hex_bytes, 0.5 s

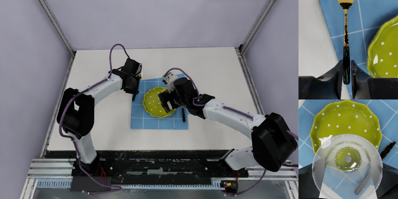R 75 745 422, -46 65 60, 79 0 61, 81. L -105 790 502, 15 88 45, 97 -5 -22, 13. Camera 860, -3 87 50, 100 3 0

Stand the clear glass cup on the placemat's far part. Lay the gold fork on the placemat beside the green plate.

8F3A868FC6FA7FF8EA38A5BD9386D785A81F6E3FE7
